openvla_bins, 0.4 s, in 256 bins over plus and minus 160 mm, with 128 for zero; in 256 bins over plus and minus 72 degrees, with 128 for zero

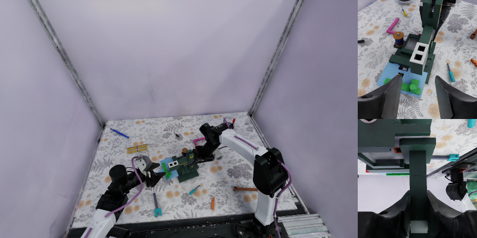R 66 224 806, -46 73 50, 34 67 -66, 20. L -84 227 708, 80 -34 50, 59 56 -57, 47. Camera 879, -2 -70 -72

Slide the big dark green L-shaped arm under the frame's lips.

128 126 130 128 128 128 0 128 128 128 128 128 128 138
